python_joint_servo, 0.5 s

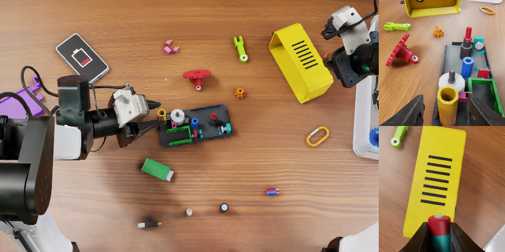R joints -12 100 76 -43 -22 -41, 407 -269 140, 43 30 -85, 55 -84 -2, 18. L joints -3 109 35 27 62 46, 328 86 53, 29 -89 -34, -95 -30 -2, 35. Camera 19 35 906, 31 -2 -95, -1 -100 1
right.servo_j([-0.202, 1.741, 1.322, -0.748, -0.386, -0.722])
right.gripper.move(0.018)
left.servo_j([-0.056, 1.910, 0.603, 0.477, 1.078, 0.797])
left.gripper.move(0.035)

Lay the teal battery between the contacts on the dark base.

right.servo_j([-0.086, 1.625, 1.196, -0.752, -0.505, -0.905])
right.gripper.move(0.000)
left.servo_j([-0.066, 1.915, 0.607, 0.465, 1.073, 0.788])
